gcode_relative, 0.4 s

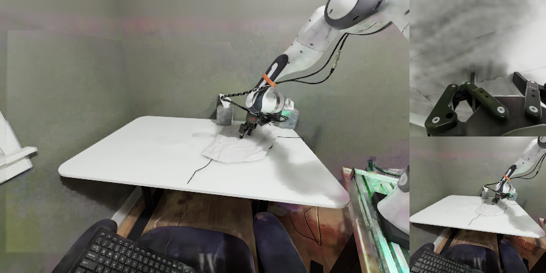R 576 -356 18, 25 -8 -97, 31 95 0, 72. Camera 301 544 440, 48 -77 -42, -85 -53 1

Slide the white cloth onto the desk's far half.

G91 G1 X14.0 Y43.9 Z0.3 A-0.6 B-0.9 C0.2 S72.8
